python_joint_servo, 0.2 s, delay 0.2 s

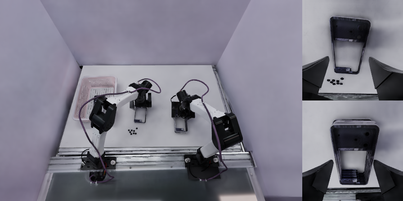R joints 20 89 56 -43 6 23, 266 -210 51, 26 -1 -96, -6 -100 -1, 91. L joints -36 120 94 -51 -9 -36, 347 56 45, 27 0 -96, 1 -100 0, 91. Camera -158 5 961, 52 -2 -85, -3 -100 1
right.servo_j([0.346, 1.552, 0.972, -0.742, 0.099, 0.401])
right.gripper.move(0.091)
left.servo_j([-0.633, 2.100, 1.648, -0.898, -0.156, -0.634])
left.gripper.move(0.091)

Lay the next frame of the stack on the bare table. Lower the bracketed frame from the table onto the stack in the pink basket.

right.gripper.move(0.092)
left.servo_j([-0.625, 2.108, 1.646, -0.897, -0.142, -0.581])
left.gripper.move(0.092)
